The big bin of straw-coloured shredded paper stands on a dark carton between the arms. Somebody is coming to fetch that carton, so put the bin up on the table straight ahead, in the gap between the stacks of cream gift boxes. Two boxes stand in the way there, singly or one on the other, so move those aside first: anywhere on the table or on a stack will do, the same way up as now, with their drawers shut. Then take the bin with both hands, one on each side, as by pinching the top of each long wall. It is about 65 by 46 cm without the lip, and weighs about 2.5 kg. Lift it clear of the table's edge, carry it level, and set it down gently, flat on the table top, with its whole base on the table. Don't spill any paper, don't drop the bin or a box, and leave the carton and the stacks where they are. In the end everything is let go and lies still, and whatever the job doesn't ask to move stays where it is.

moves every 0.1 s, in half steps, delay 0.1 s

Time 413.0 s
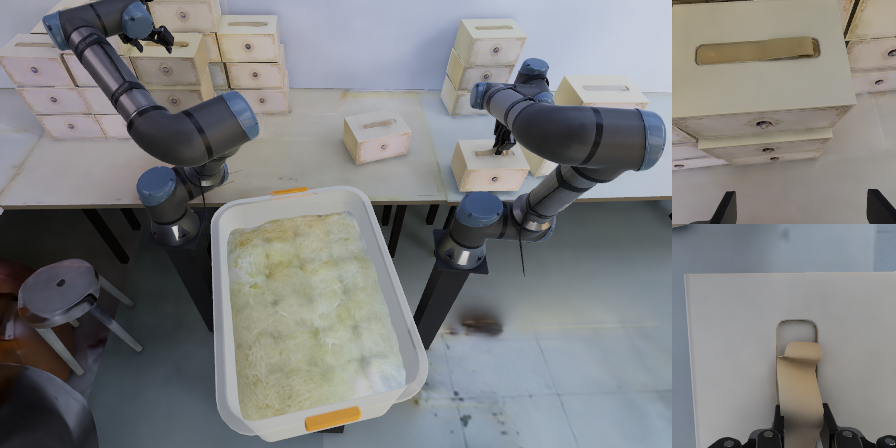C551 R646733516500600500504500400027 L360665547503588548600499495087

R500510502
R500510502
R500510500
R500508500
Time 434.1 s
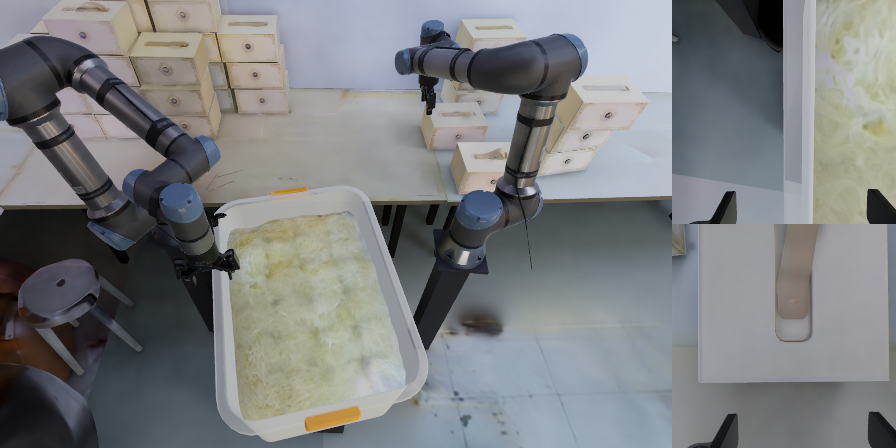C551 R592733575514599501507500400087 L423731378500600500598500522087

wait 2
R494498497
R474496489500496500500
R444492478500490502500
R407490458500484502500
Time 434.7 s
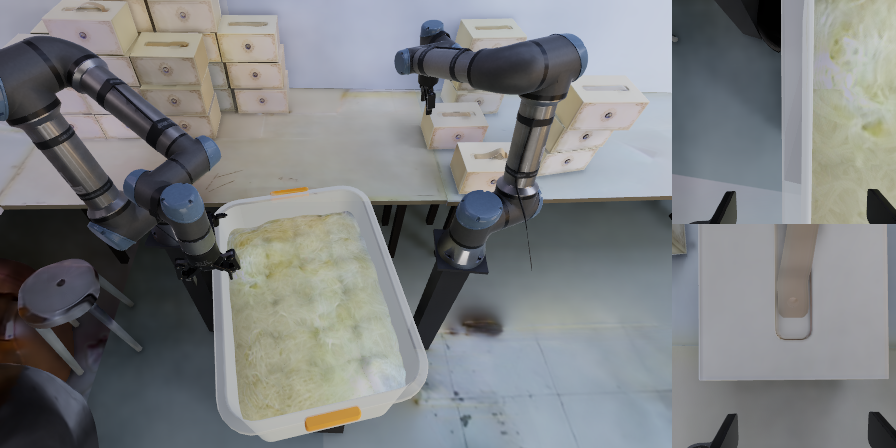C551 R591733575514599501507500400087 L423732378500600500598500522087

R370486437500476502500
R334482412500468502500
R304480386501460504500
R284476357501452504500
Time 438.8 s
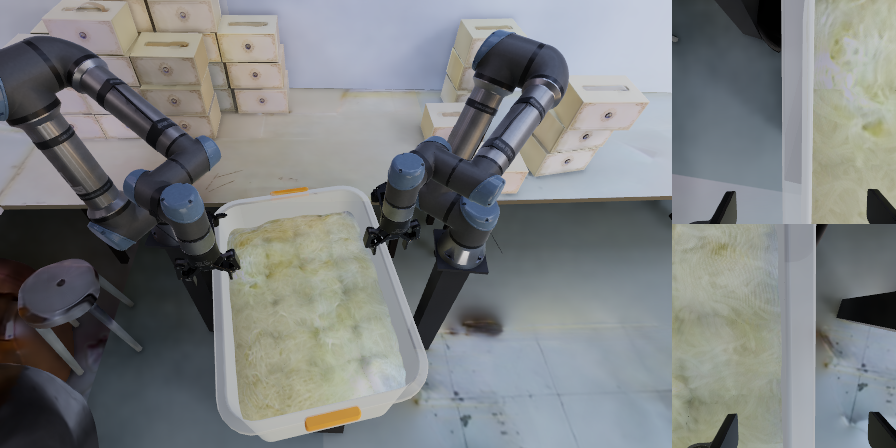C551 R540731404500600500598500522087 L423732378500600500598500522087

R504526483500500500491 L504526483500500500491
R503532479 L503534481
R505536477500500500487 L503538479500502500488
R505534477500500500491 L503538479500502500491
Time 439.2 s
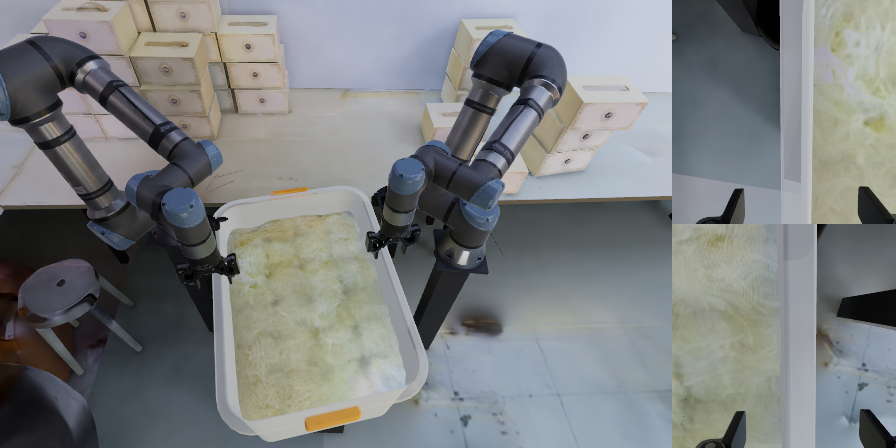C551 R540734403500600500598500522078 L424734377500600500598500522078

R505536477500502500483 L503540479500502500483
R505538477500502500483 L505540477500500500483
R505536477500502500487 L503538479502500502489
R503536479500500500486 L503538481502500502486
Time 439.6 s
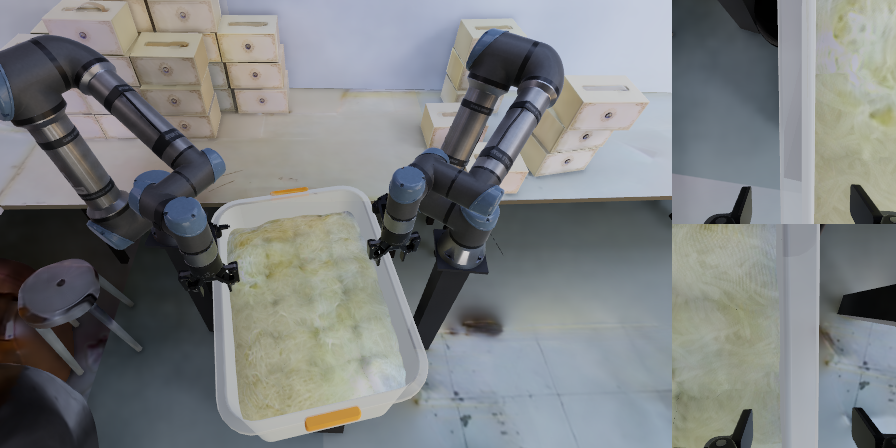C551 R541738400500600500598500522068 L424738374500600500598500521067

R504536483500500500490 L502538486502500502492
R502536486500500500494 L502538488500500500494
R502530488500500500494 L501532490500500500494
R501526492500500500460 L499530494500500500460
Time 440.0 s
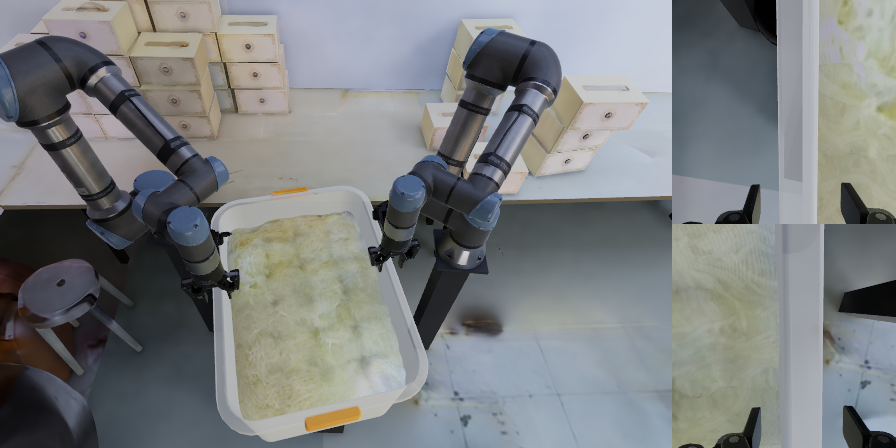C551 R542742398500600500598500522059 L425742372500600501598500522058

R501524494500500500460 L499526496500500500460
R500518498502502500460 L498520498500500500460
R500512498502502500460 L498514498500500500460
R500508500500502500460 L498510500500500500460
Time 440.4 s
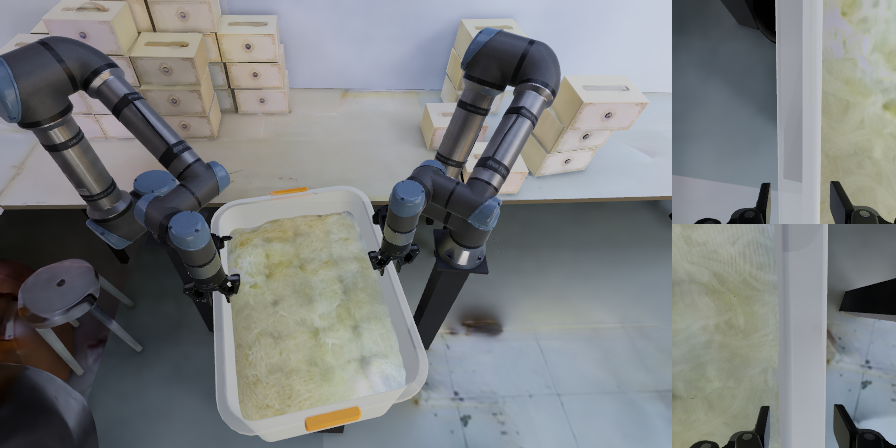C551 R542745397500600500598500522040 L425745371500600500598500521036

R498504500500500500468 L500506500500500500471
R498500500500500502472 L500504500500500500473
R498500500500500502472 L500504502500500502473
R498494500500500502472 L500498502500500502473
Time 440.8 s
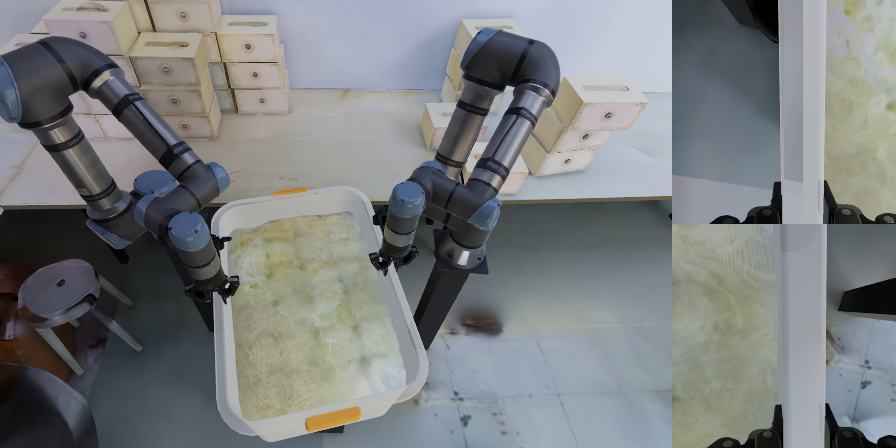C551 R542746397501600500598499522028 L425746371500600500598500521027

R498488500 L500492502
R498476500 L500480502
R498466500 L500470502
R498456498 L500460500
R498450498 L500454498
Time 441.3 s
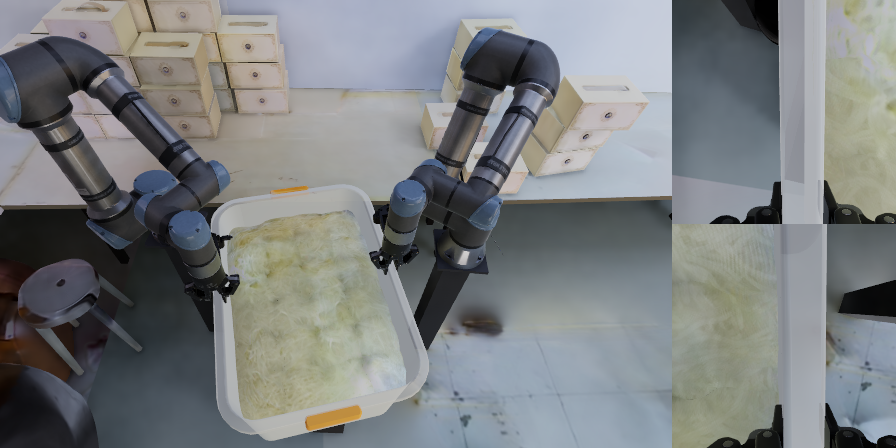C551 R542744397500600500598500522028 L425744371500600501598500521027

R498460498 L500462498
R498470498 L500474498
R498482498 L500484498
R498488498 L500492498
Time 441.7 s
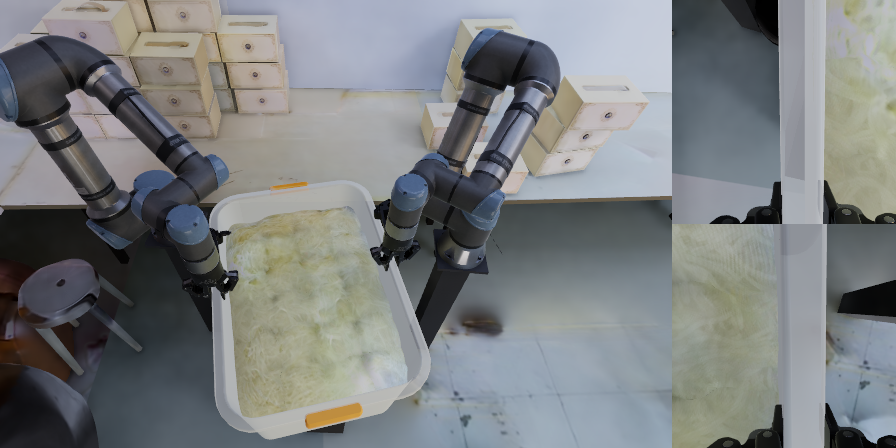C551 R542740397500600500598500522028 L425739371499600501598500521027

R498492498 L500496498
R498494498
R498496498
R498498498
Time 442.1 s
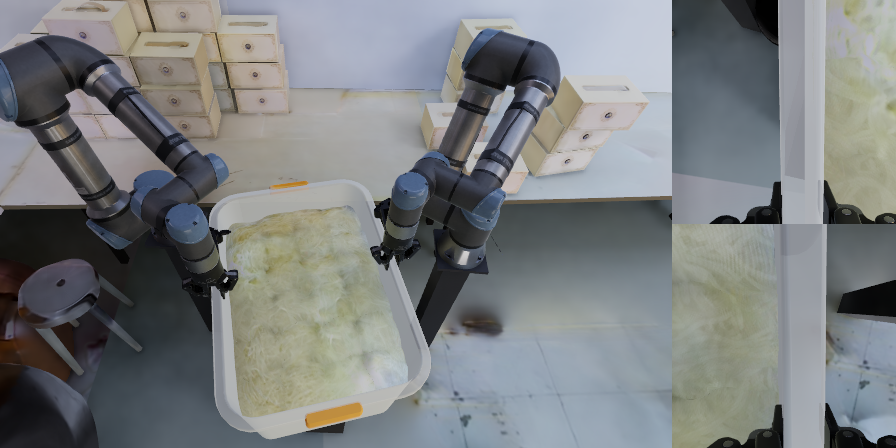C551 R542739397500600500598500522028 L425739371499600501598500521027

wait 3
R500488500 L501488504
R500476500 L501476506
R502466502 L499464508
R503458504500502500490 L499458510502502498490
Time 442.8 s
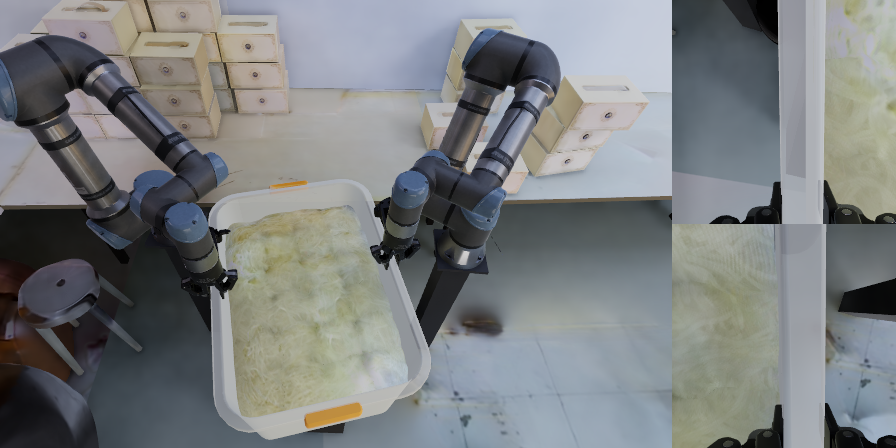C551 R542737397500600500598500522028 L425738371499600500598501521028

R505456503 L500454512
R505456503 L500456512
R505456503 L502454512
R505456503 L502454512
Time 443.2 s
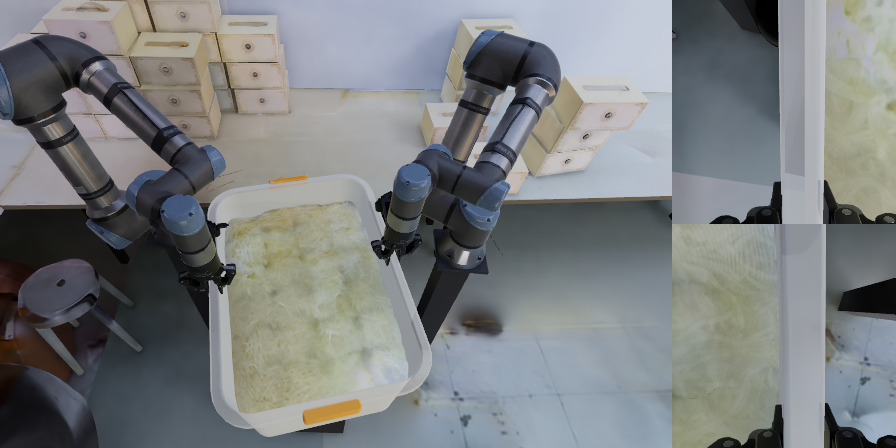C551 R542732397499600499598501521027 L424732372500600501598500521027

R505454503502502498490 L502452512500502500490
R505454503 L502452514
R505454503 L500452514
R505456503 L502454512
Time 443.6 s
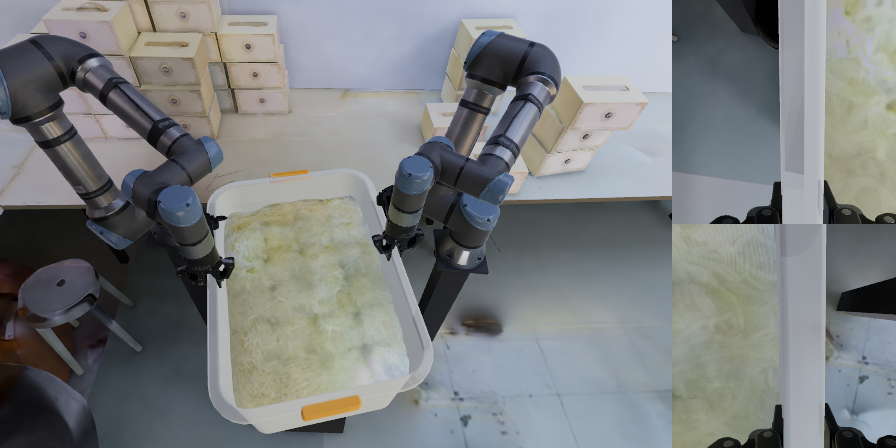C551 R542726397500600500598500520027 L424727374500600501598500520027

R505456505 L502454512500502500490
R505454505500502500490 L502454512
R505454503 L502452512
R505454503 L500452512
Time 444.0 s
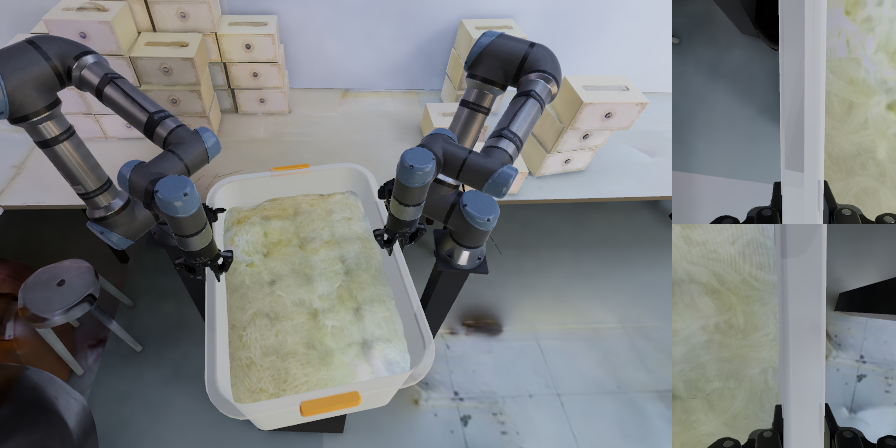C551 R542721398500600500598500519028 L424721375500600500598500519027

R503452504 L500452512500502500490
R503456504502502500490 L500454512
R505456503 L500454512
R505456503 L500454512500502500490
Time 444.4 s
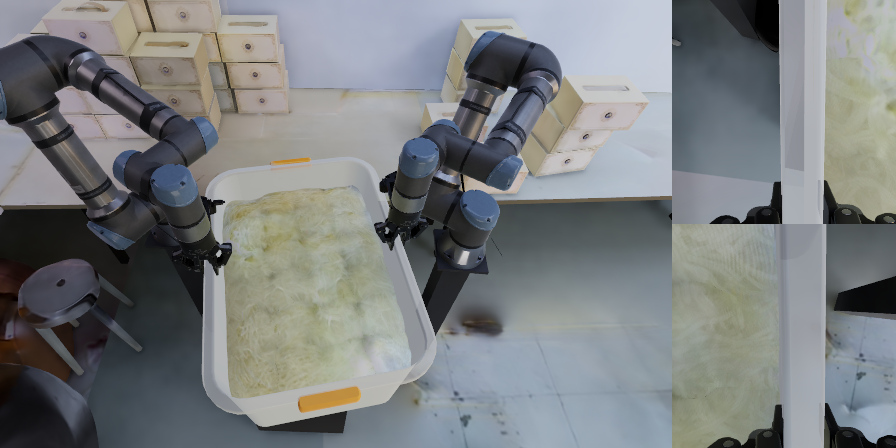C551 R542715398500600500598501519027 L424716376500600500598500519027

R505454503500502498490 L502452512
R505454503 L502452512
R505452503 L502450512500502500490
R505456503 L502454512
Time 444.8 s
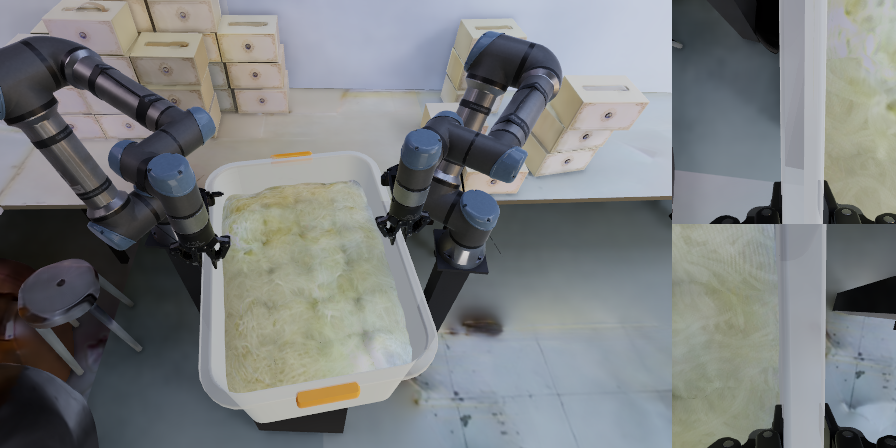C551 R543710398500600500598500518027 L424710377500600500598500518027

R503456504502502500490 L500454512
R503456504 L500454512500502500490
R503454504 L500454512
R503454506 L500452512
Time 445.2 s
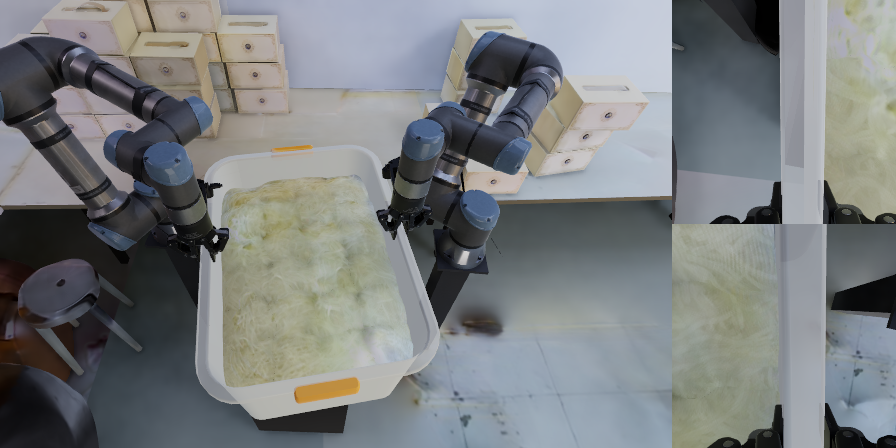C551 R543704399500600500599500517028 L424704379500600500599500517027

R505452505500502500490 L502452512500504500490
R505456503 L502454512
R505456503 L502454512
R505454503 L502454512
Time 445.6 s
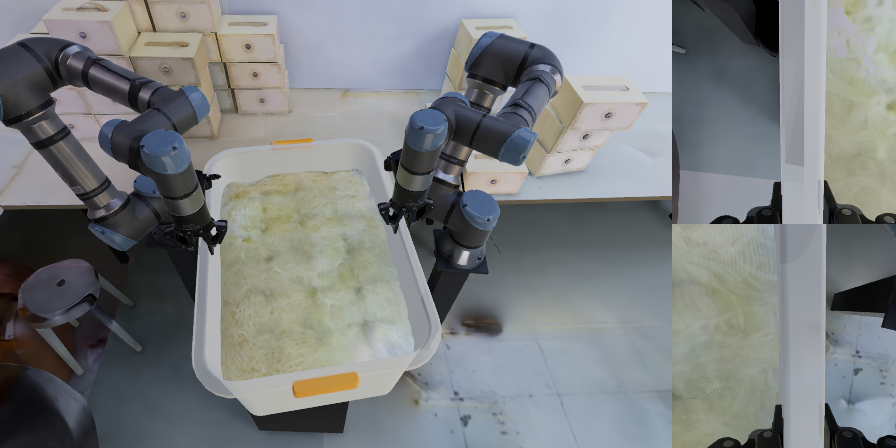C551 R543698399499600500599501516027 L424699380500600500599500516027

R503454504500502498490 L500452512
R503452504 L500452512
R503452504 L500452512500502500490
R503456504 L500454512
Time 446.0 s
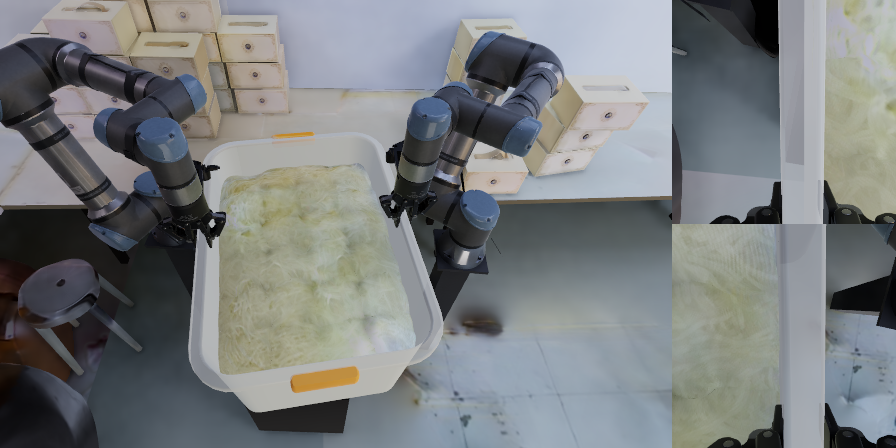C551 R543693400499600499599501515027 L424693381500600500599500515027

R505458505502502498490 L502456514
R505458509 L503456518
R506460511 L503456520502502500490
R508458513 L503456522
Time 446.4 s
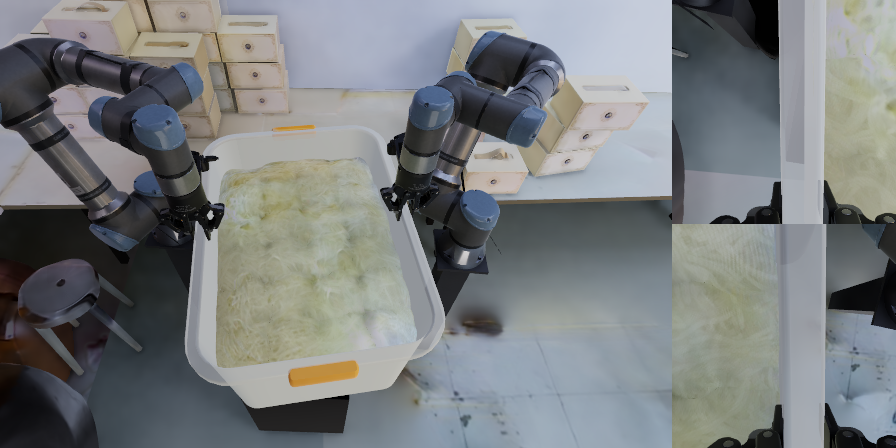C551 R543687400500600499599500515027 L425688383500600500599500515027

R508458513502502500490 L505456523
R508462513 L505458523500502500490
R509468519 L506464529
R512474525 L509470533
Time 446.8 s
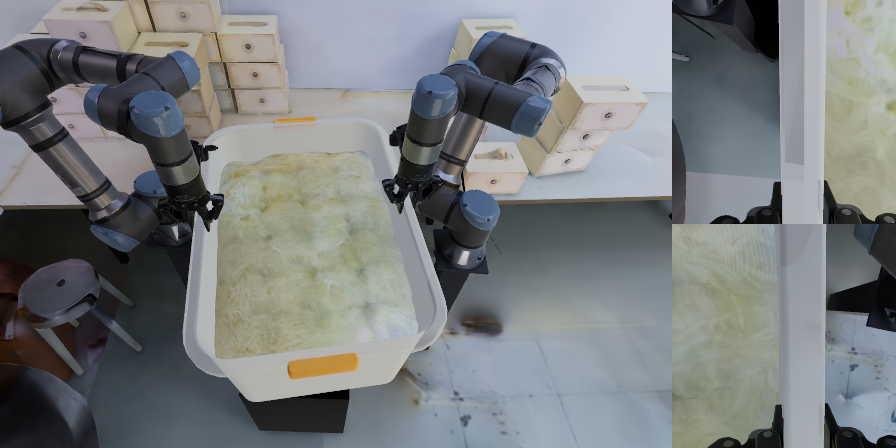C551 R544682402500600500599500514027 L425683385500600500599500514027

R512476531 L510474539500502500490
R513478537500502498490 L512478543
R513480538 L512478545
R513482537 L512482541
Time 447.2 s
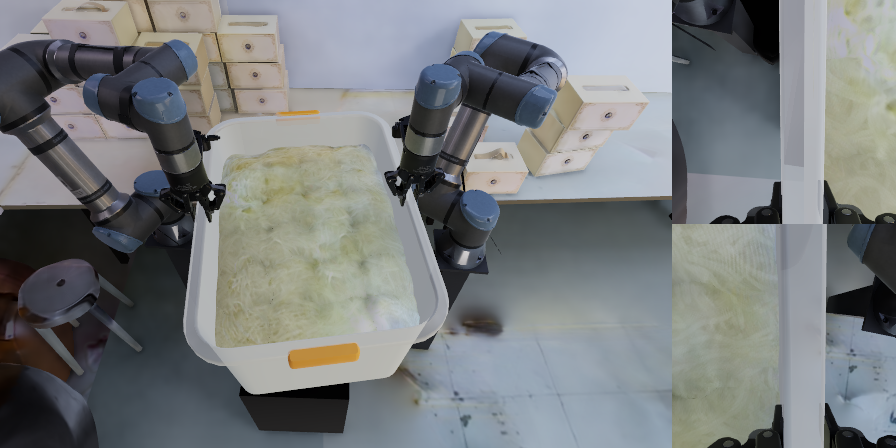C551 R545679405500600500599500513027 L426679389500600500599500513027

R513488538 L512486543
R515492538 L512490545
R516496540 L513494547
R516498542 L515496548500502500490
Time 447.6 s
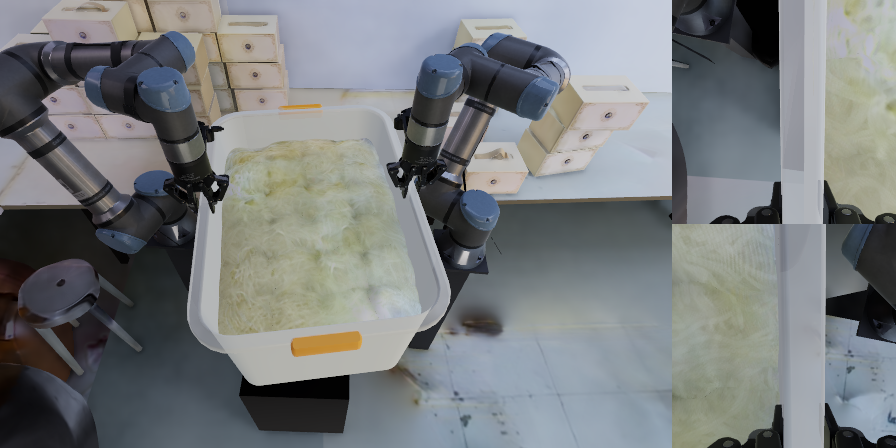C551 R546677409500600499599500513028 L427677394500600500599500513027

R516500544 L515500548
R516502542502502500490 L513502547
R516504542 L513502547
R516504544 L513502547
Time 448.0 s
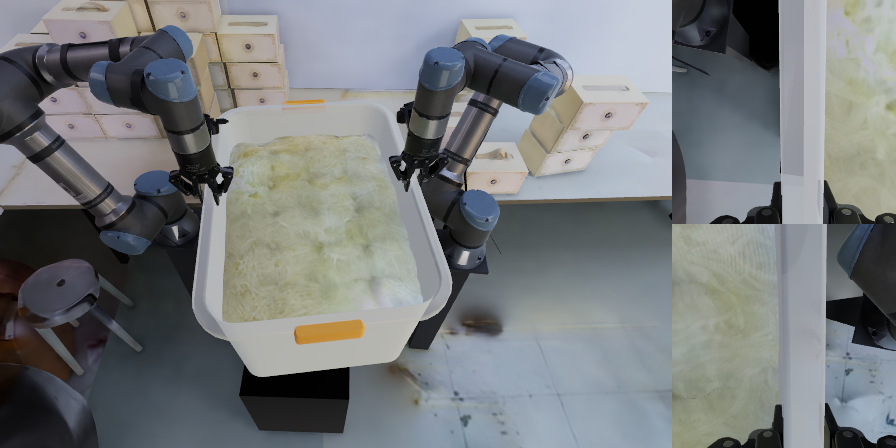C551 R548676414500600499599500512028 L429677400501600500599500512027

R516504544 L513502549
R517504546 L513502549
R517504546 L513502551
R516504544 L513502547
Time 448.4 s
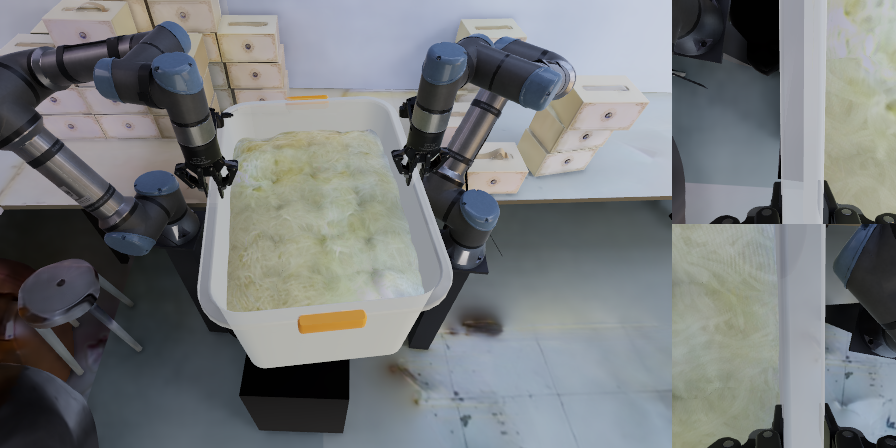C551 R550676419500600500599501511027 L431677405501600500599499512027

R516504544 L513502547
R516504544 L513502547500502502490
R516504544 L513504549
R516504544 L513504549
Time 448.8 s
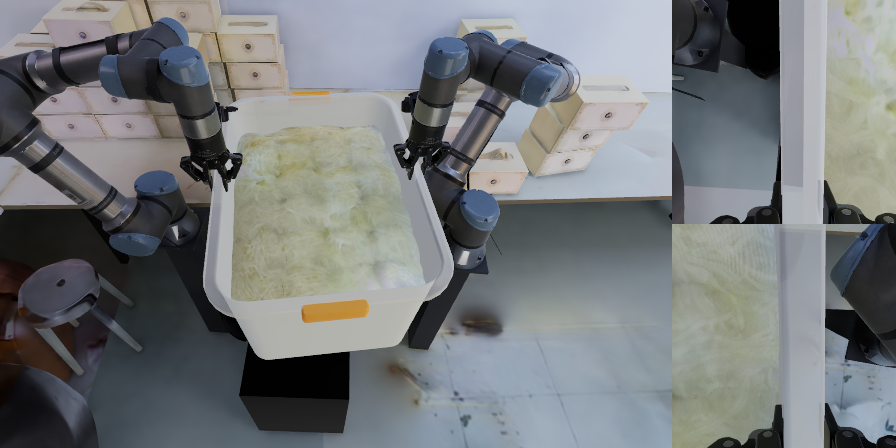C551 R551676424499600500599501511027 L432677411501600500599499512027

R516504544 L513504549
R516504542 L513504547
R516504542 L513502547
R516504542 L513502547
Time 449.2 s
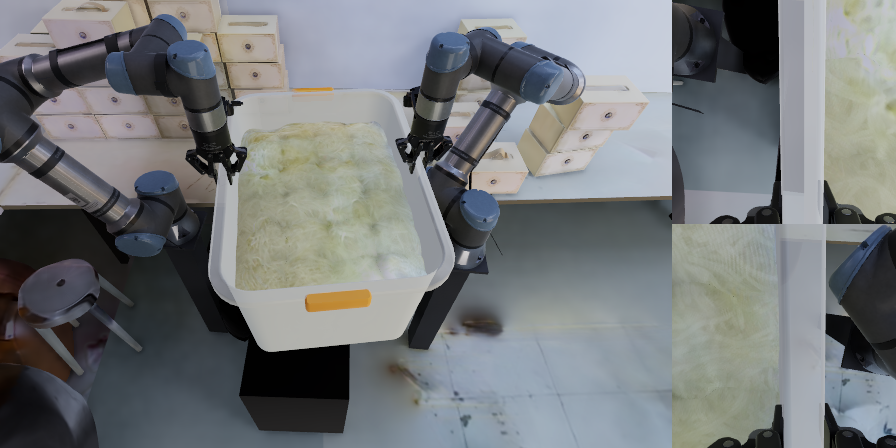C551 R553676429500600500599501511027 L434677415500600500599500511027

R516504544500502498490 L513502549
R516504544 L513504549
R517504546 L513504551
R516504542 L513504547
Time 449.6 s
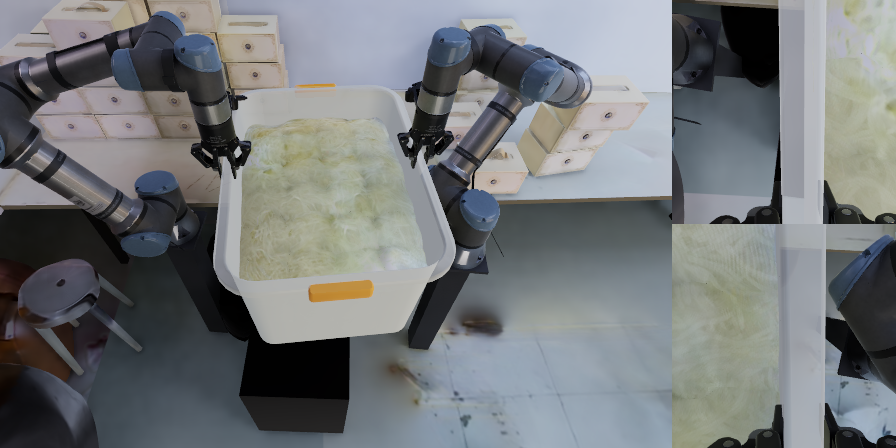C551 R555676435500600499599500511027 L435677422500600500599500511027

R516504542 L513502549502502500490
R516504542 L513502549
R516504544 L513502549
R516504544 L513502551
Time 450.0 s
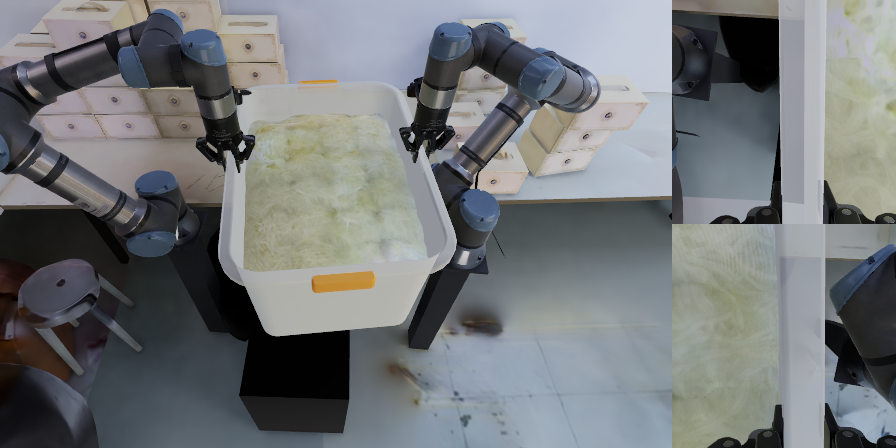C551 R556676439500600499599500510027 L437677426500600500599500511027

R516504544 L513502551
R516504542 L513502547
R516504542 L513502549
R516504542 L513502549
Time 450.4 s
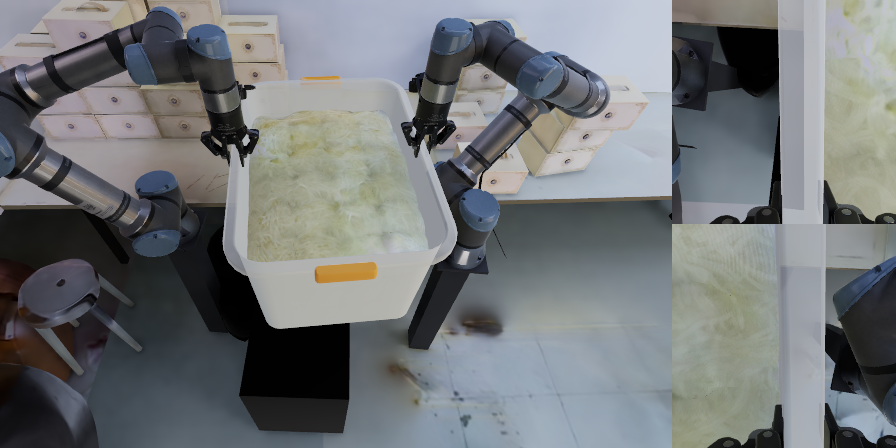C551 R558676445500600499599500510027 L439677433500600500600500510027

R518504544502502500490 L513502549
R518504544 L515502550
R518504544 L515502550
R518504542 L513502549
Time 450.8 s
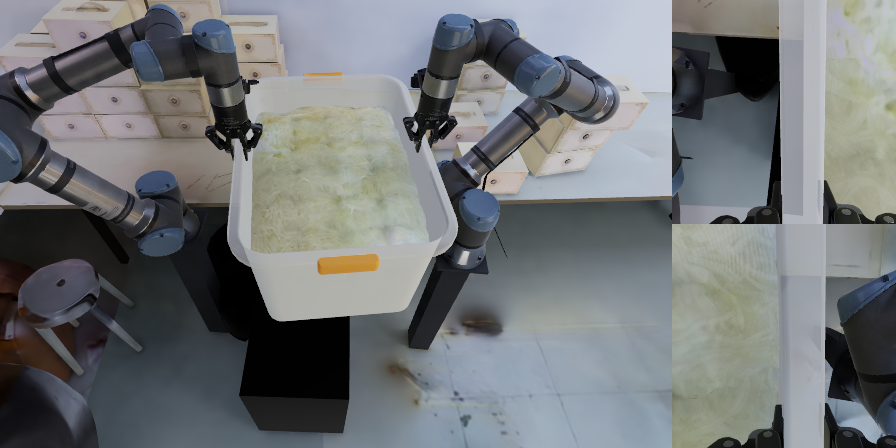C551 R559676450499600500600501510027 L440677438501600500600499510027

R516504542 L513502549500502502490
R516504542 L513502549
R516504544 L513502549
R516504544 L513502549
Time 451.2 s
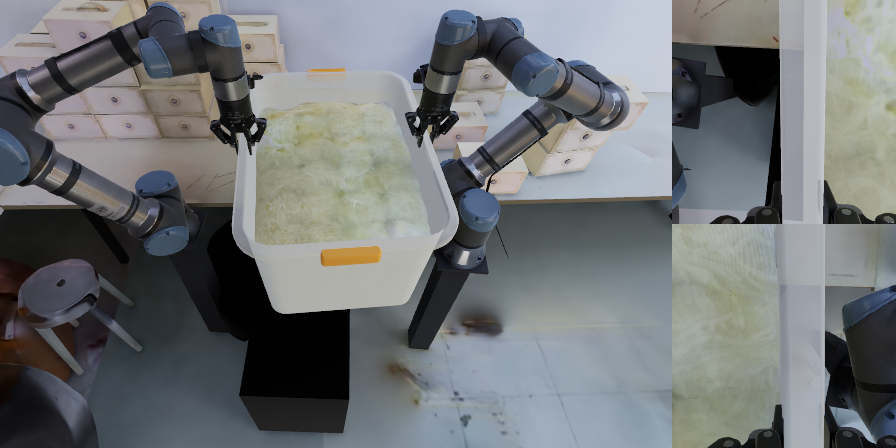C551 R561676454499600500600501509027 L442677443501600500600499510027

R516504544 L513502551
R516504542 L513502547
R516504542 L513502547
R516504542 L513502549
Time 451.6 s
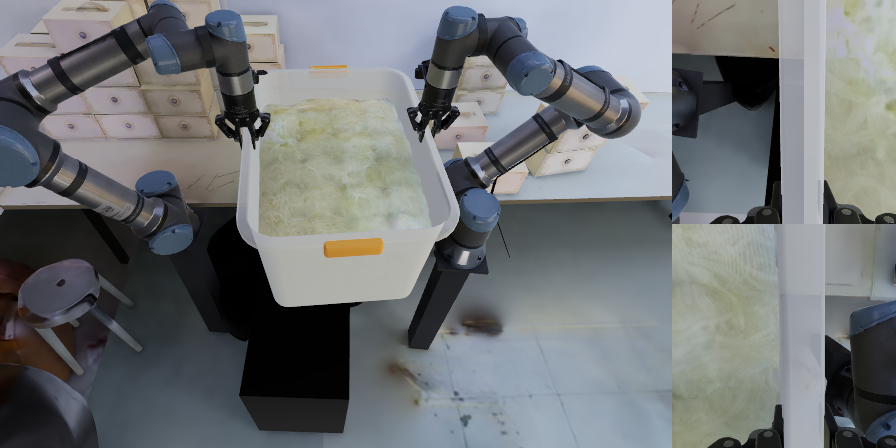C551 R563676460499600500600501509027 L444677449500600500600500509027

R516504542 L511502549
R516502542500502498490 L511502551
R516502544 L511502551
R516502540 L511502549
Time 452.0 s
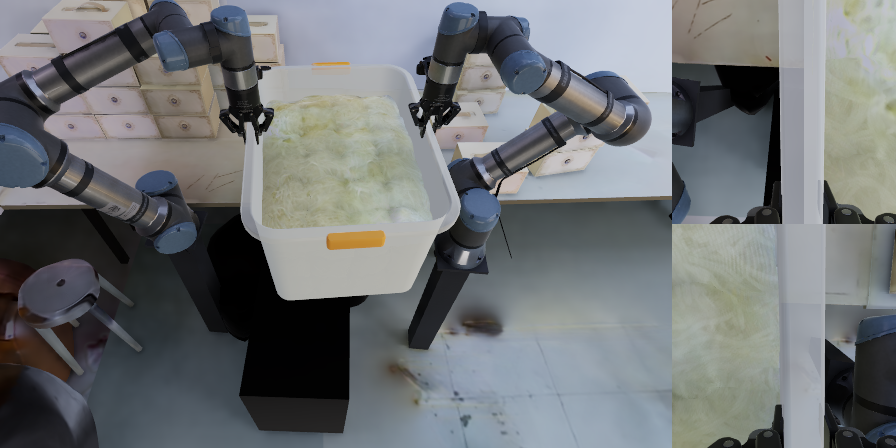C551 R565676465499600500600501509027 L445677455500600500600500509027

R516502542 L513502549500502500490
R516504542 L513502549
R516504542 L513502549
R516504542 L513500549
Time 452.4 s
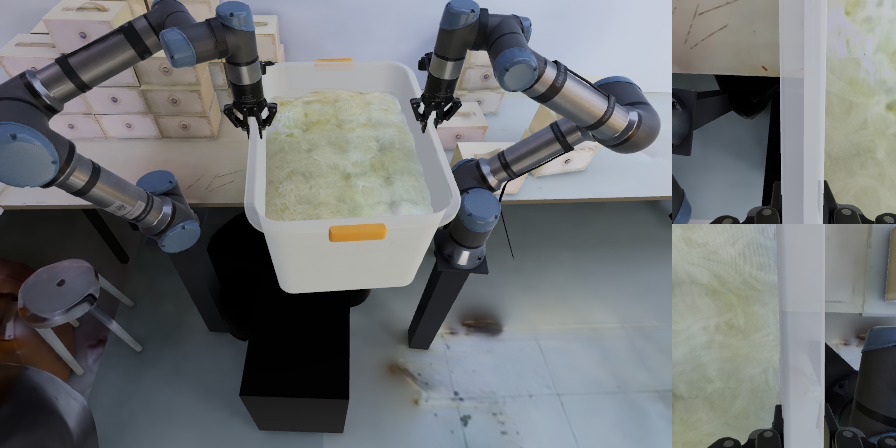C551 R566676470499600500600501508027 L447677460501600500600499508027

R516502544 L513500549
R516502540 L513500547
R516502542 L513500547
R516502542 L513502549
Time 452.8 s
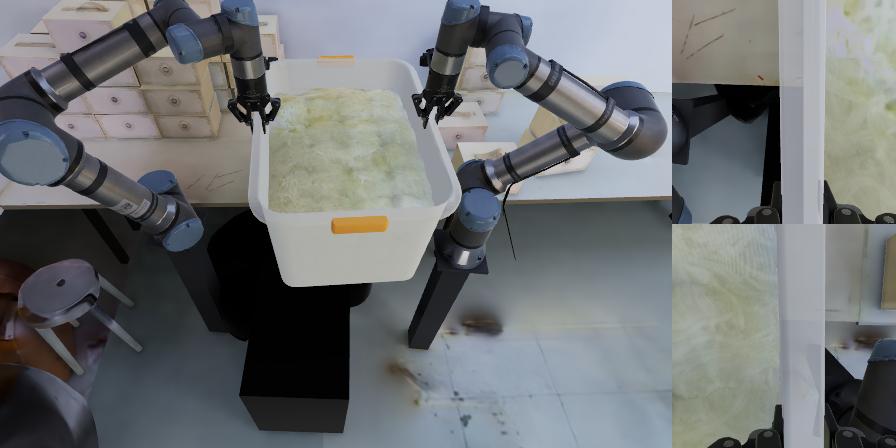C551 R568676475499600500600501508027 L448677465501600500600499508027

R516502542 L513502549
R516504542 L513502551
R516504542500502498490 L511502551
R516504540 L511502549500502502490
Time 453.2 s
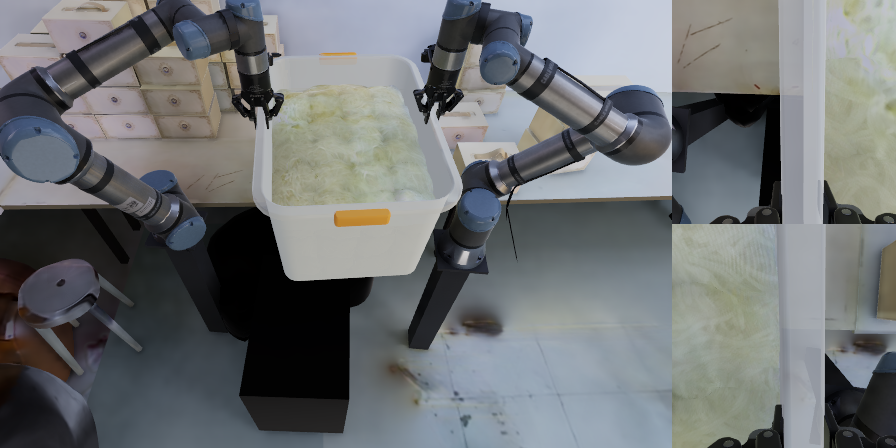C551 R569676481499600500600501508027 L450677471501600500600499508027

R516502540 L511500549
R516502542 L511500549
R516502542 L511500549
R516502544 L511502549
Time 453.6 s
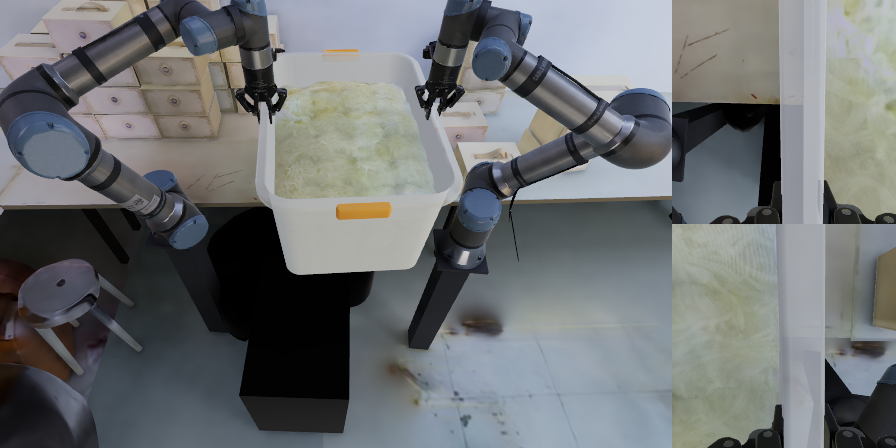C551 R571676485499600500600501507027 L452677476501600500600499507027

R516502544 L511502551
R516504542 L511502549
R516504542 L511502549
R516504542 L511502549
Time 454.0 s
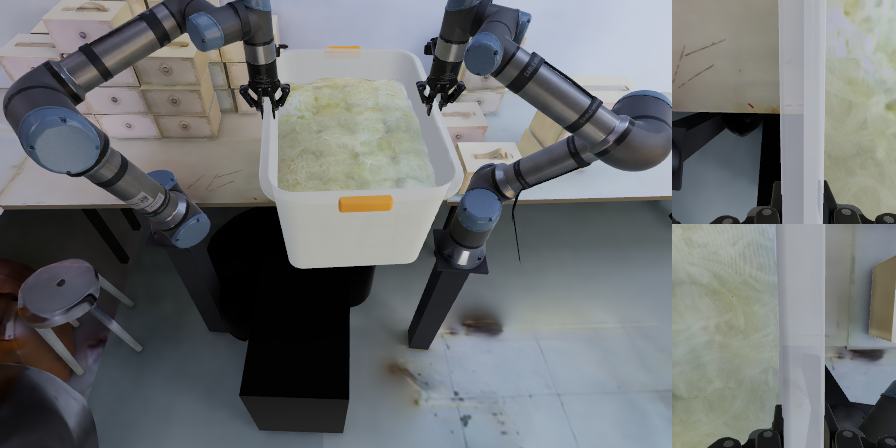C551 R573676491499600500600501507027 L454677482501600500600499507027

R516502542 L511502549
R516502542 L511502551
R516502542 L511502551
R516502540498502498490 L511502549
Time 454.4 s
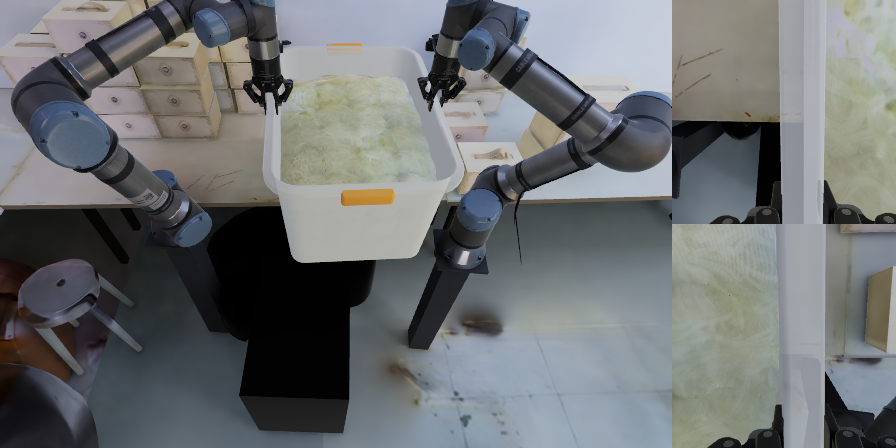C551 R574676496499600500600501507027 L455677488500600500600499507027

R516502540 L511502549500502502490
R516504542 L511502549
R516504542 L511502551
R516504544 L511502551
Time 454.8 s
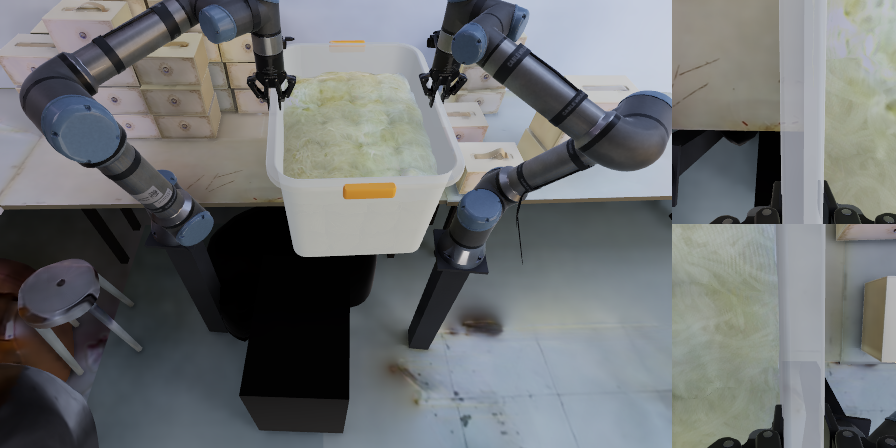C551 R576676500499600500600501506027 L457677492500600500600500506027

R516502544 L511502551
R514502542 L509502549
R514502542 L509502549
R514502542 L509502549
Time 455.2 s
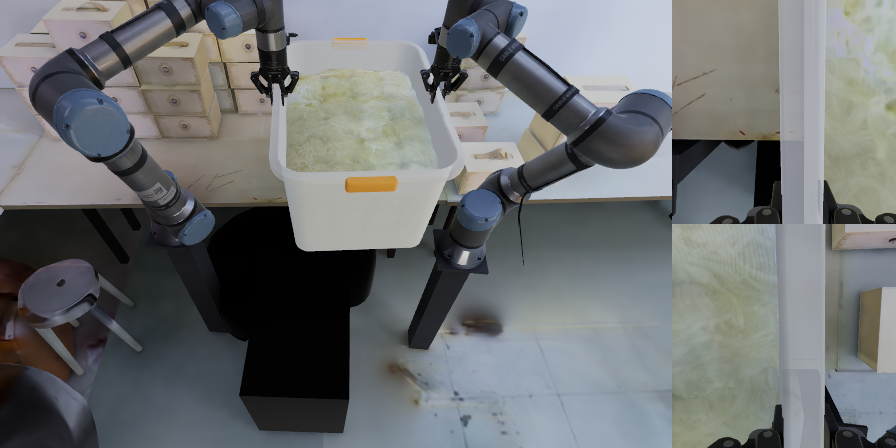C551 R578677506499600500600501506027 L458677499500600500600500506027

R514502542 L509502549
R514502544 L509502551
R514502544 L509502551
R514502542 L509502549
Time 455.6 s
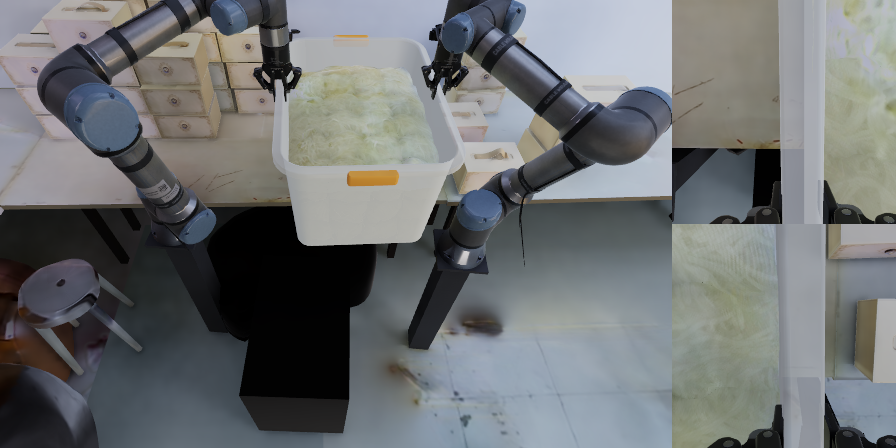C551 R579676511499600500600501506027 L460677504500600500600500506027

R514502542 L509502549500502500490
R514504542500502498490 L509502549
R514504542 L509502551
R516504542 L509502551
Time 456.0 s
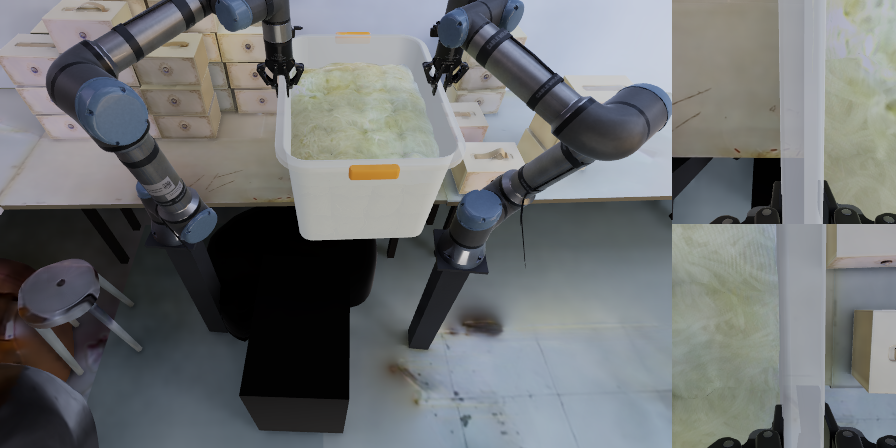C551 R580676516499600500600501506027 L461677509500600500600500505027

R516502544 L511502551
R516502542 L511502549
R514502542 L509502549
R514502544 L509502549
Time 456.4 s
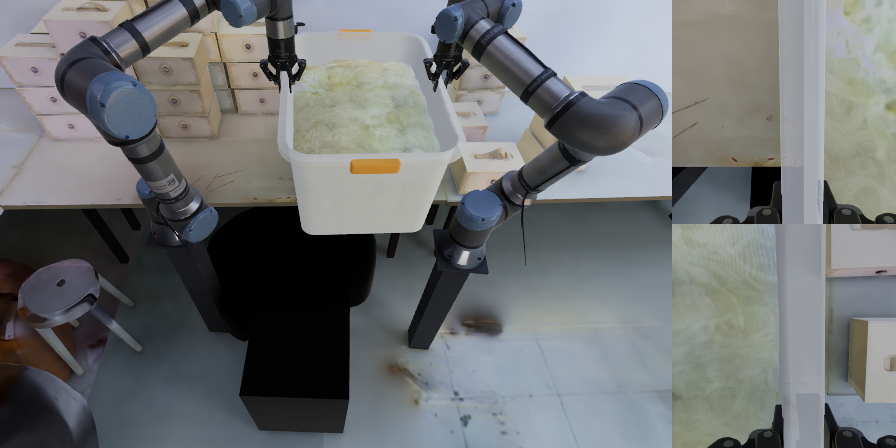C551 R582677522500600500600500505027 L463677515501600500600499505027

R514504544 L509500549
R515504546 L509500551
R515504546 L509500551
R514504542 L509502549
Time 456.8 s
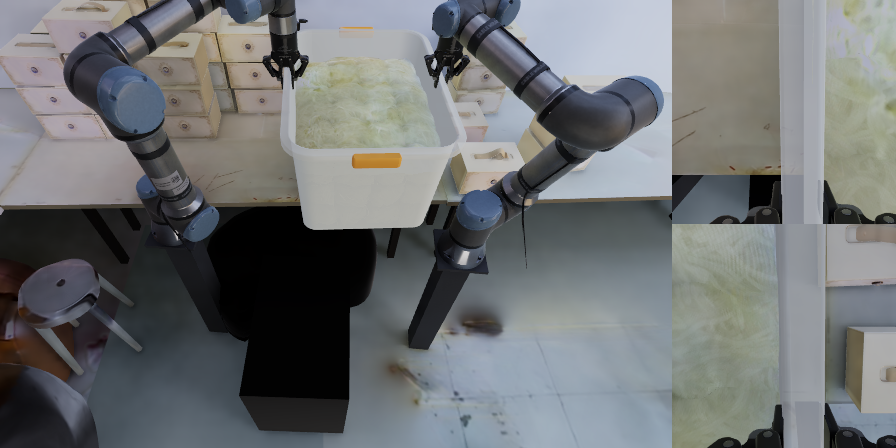C551 R584677527500600500600500505027 L464677521501600500600499505027

R514502542 L507502550
R512502543 L507502550
R512502545 L507502551
R512502545 L507502551
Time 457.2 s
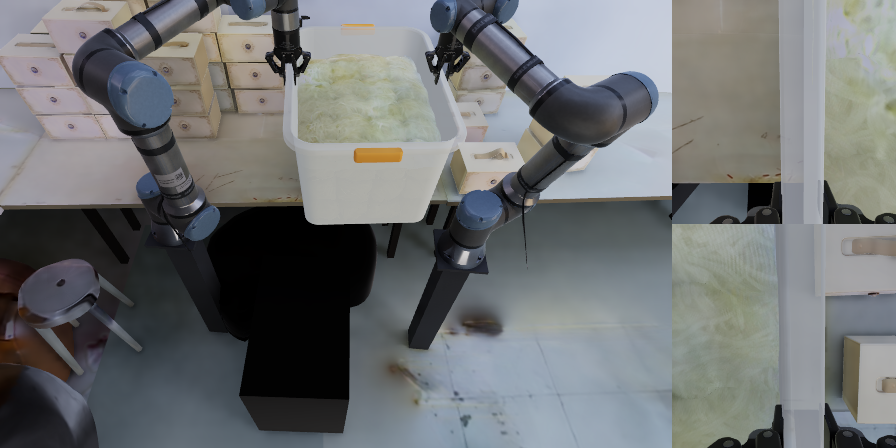C551 R585677532500600500600500505027 L466677526501600500600499505027

R513504547 L508502553
R512504543 L507502550
R512504543 L505502552
R512504545 L505502552
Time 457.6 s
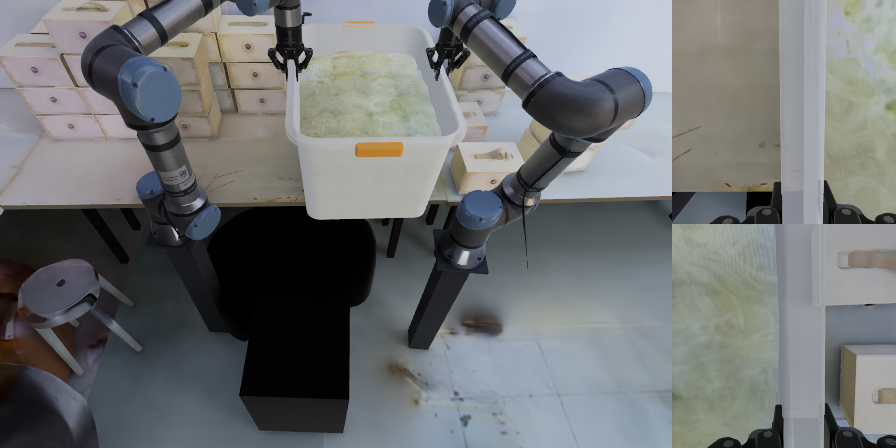C551 R586677538500600500600500505027 L467677532501600500600499505027

R510502545 L505500552500502502490
R511502547 L506500554
R511502547500502500490 L506500554
R510504545 L503502550
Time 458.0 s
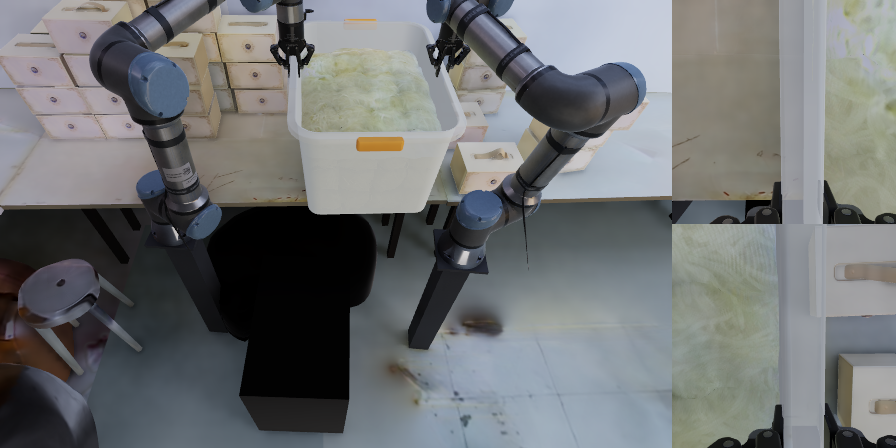C551 R587676543500600500600500505027 L468677538501600500600499504027

R508504545 L503502550
R506502546 L501502548
R507502548 L501502550
R507502550 L501502550
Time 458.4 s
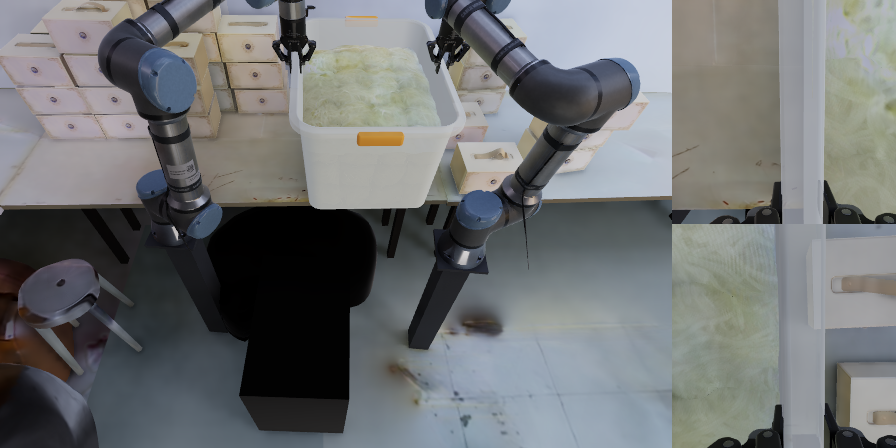C551 R588677549499600500600501504027 L469677544500600500600500504027

R507502550 L499504551
R504502546 L499504549
R504502546 L499504549
R504502546 L497504549
